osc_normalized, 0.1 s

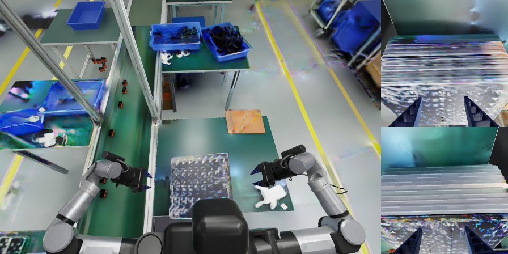R 291 -288 269, 0 43 -90, -100 2 1, 49. L 297 268 267, -2 -44 -90, 100 -3 -1, 50. Camera 68 48 1243, 50 -1 -87, -4 -100 -1

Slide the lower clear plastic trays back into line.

[0.001, -0.012, 0.052, 0.000, 0.000, 0.000, 0.03, 0.004, 0.008, 0.056, -0.018, -0.005, 0.005, 0.03]
